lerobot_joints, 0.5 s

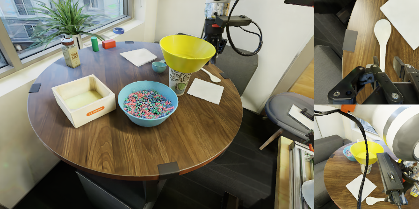R joints -7 19 -17 -97 8 101 7, 542 -202 56, -22 15 -96, 56 83 0, 34. Camera 409 500 391, 34 -66 -67, -85 -53 9
{"j1.pos": -7.3, "j2.pos": 18.8, "j3.pos": -16.8, "j4.pos": -96.7, "j5.pos": 8.3, "j6.pos": 100.6, "j7.pos": 6.5, "grip.pos": 38}

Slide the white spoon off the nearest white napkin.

{"j1.pos": -6.8, "j2.pos": 19.7, "j3.pos": -16.6, "j4.pos": -101.8, "j5.pos": 8.8, "j6.pos": 106.4, "j7.pos": 6.2, "grip.pos": 38}
